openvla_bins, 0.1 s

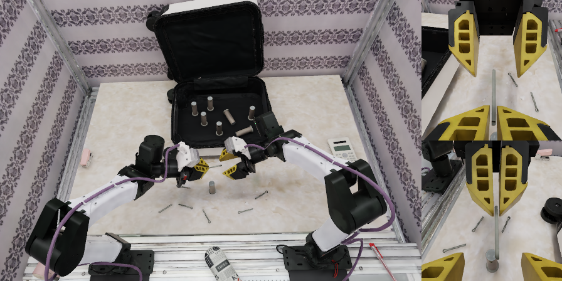R 43 79 907, -88 38 29, -18 -82 55, 44. L -18 86 903, 94 3 35, 18 82 -55, 3. Camera 977, -4 -54 -84

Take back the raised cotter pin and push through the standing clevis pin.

128 128 128 128 128 128 123 128 128 128 128 128 128 0
